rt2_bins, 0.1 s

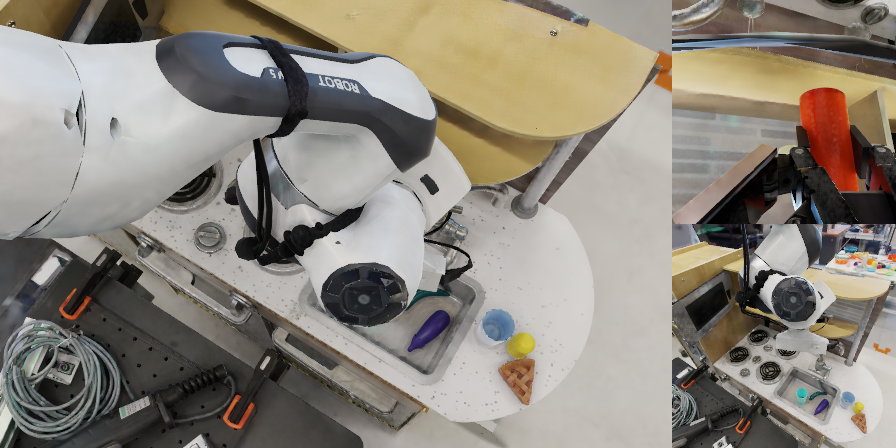R 649 -108 317, 68 31 -67, -41 91 1, 32. Camera 287 -270 1078, 29 19 -94, 56 -83 0

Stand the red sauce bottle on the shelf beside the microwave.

0 134 130 126 128 128 128 255
